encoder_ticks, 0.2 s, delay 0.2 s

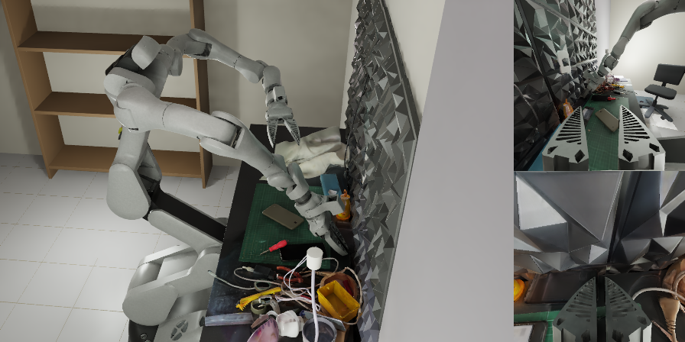R joints 32 -31 -144 -95 145 8 -36, 670 -196 16, 58 -5 -81, -8 -100 0, 17. L joints 73 88 17 -107 -65 -7 -53, 450 138 218, 24 -91 -35, -97 -26 0, 85. Camera 525 -1549 1244, -9 82 -56, 99 11 0
2415,1691,407,968,3696,2145,1643,17,2884,3050,2240,830,1308,1971,1449,85

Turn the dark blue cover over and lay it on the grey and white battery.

2415,1692,410,971,3703,2135,1646,0,2884,3050,2240,830,1308,1971,1449,86
